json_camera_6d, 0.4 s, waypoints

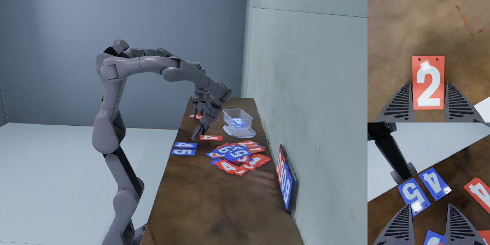R 87 76 1908, -37 72 59, 65 -26 72, 86. L 115 -61 2529, -1 94 34, -62 26 -74, 80. Camera 830, 0 -94 -34
{"right": {"position": [0.087, 0.076, 1.908], "rotation": [-0.668, -0.645, 0.370, 0.646, -0.256, 0.720], "gripper": 0.086}, "left": {"position": [0.115, -0.061, 2.529], "rotation": [0.783, 0.218, -0.582, -0.622, 0.262, -0.738], "gripper": 0.080}}

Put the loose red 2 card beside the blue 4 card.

{"right": {"position": [0.112, 0.065, 1.908], "rotation": [-0.556, -0.691, 0.462, 0.768, -0.215, 0.603], "gripper": 0.091}, "left": {"position": [0.114, -0.058, 2.529], "rotation": [0.780, 0.212, -0.589, -0.626, 0.269, -0.732], "gripper": 0.082}}
